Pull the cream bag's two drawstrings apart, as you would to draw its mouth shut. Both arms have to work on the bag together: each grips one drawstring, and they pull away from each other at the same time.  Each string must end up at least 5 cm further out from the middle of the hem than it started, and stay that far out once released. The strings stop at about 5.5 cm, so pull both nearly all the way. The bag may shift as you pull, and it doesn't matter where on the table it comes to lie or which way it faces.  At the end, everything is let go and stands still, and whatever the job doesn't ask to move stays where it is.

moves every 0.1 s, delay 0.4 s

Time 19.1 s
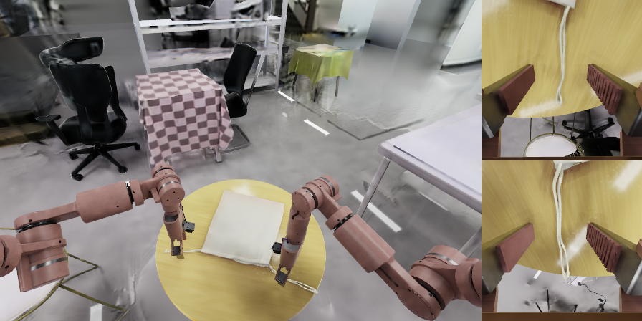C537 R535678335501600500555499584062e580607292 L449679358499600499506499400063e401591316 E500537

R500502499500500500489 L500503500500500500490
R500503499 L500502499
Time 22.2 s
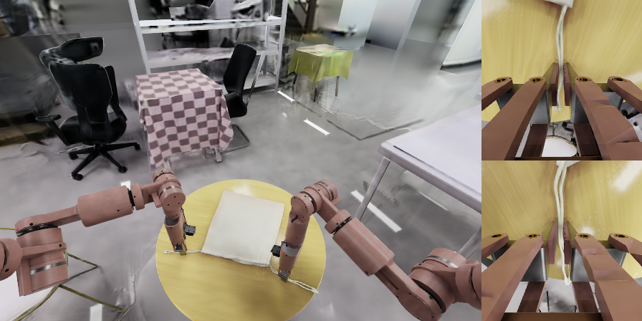C537 R535681335501600501555499584007e580608291 L450681357500600500506500400006e402593315 E500537

R507501499 L493500501
R509500498 L491500502
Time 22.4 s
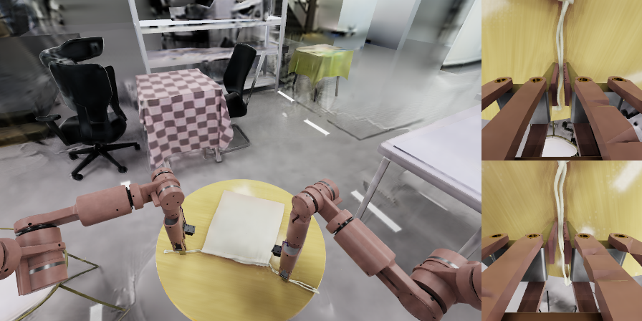C537 R535680334501600501555499584007e581608290 L449681357500600500505500400006e401593315 E500537

R509500498 L490500502
R508500499 L491500501
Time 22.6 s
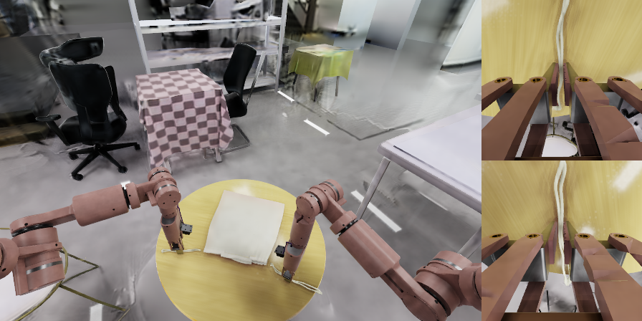C537 R537680334501600501555499584007e583609290 L447681358500600500505500400006e399593315 E500537

R506500499 L495500501
R505501499 L495500501
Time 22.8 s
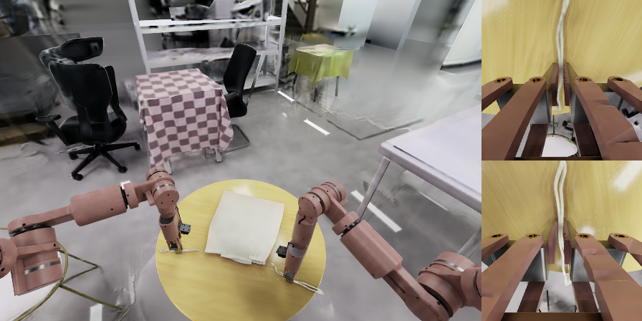C537 R539680333501600501555499584007e584610289 L446681358500600500505500400006e398593315 E500537

R506501499 L494500501
R506500499 L494501501
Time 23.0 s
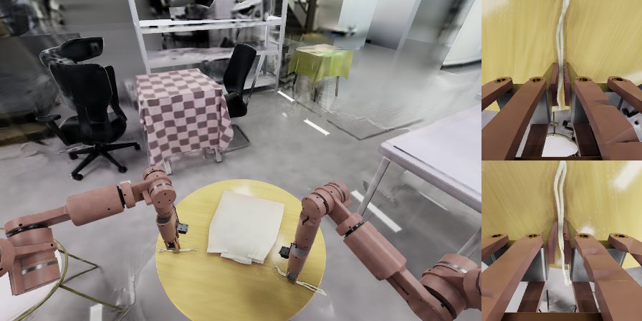C537 R541680333501600501555499584007e586611289 L444681358500600500505500400006e396593315 E500537

R506500499 L494501501
R505500499 L495500501
